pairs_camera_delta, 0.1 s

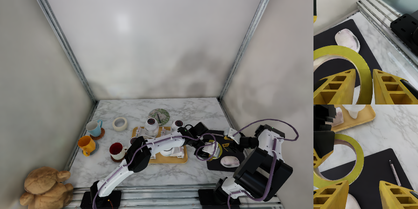R 386 212 729, -50 20 84, 47 -76 46, 41. L 309 290 723, 73 65 20, -51 72 -47, 22. Camera 841, -2 -69 -72

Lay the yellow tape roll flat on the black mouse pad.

R: position x=-13 y=+0 z=-6 rotation rx=-1.8 ry=-3.7 rz=+2.9 grip=-1 | L: position x=+0 y=+5 z=-6 rotation rx=-1.5 ry=+0.9 rz=+1.1 grip=-22
